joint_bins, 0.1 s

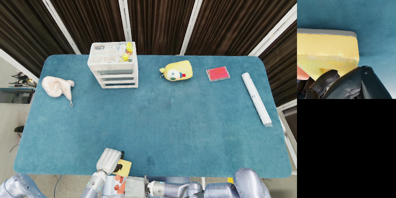R joints 43 -111 1 -82 -120 28 -23, 101 53 -18, -51 8 -86, -1 100 10, 2, tips -19 101 98, -42 111 127, -38 81 81, -50 80 68, -57 81 48. L joints -39 -103 16 -113 46 90 47, 227 120 22, -14 -55 -82, 98 -20 -3, 13, tips 12 95 109, 35 112 138, 32 78 86, 43 79 71, 57 78 60. Camera 240 -15 858, 36 1 -93, 3 -100 0

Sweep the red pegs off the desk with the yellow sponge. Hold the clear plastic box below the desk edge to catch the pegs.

128 128 128 128 128 128 128 0 128 128 128 128 128 128 128 128 128 128 128 128 128 128 128 123 131 122 126 124 125 128 0 128 128 128 128 128 128 128 128 128 128 128 128 128 128 128
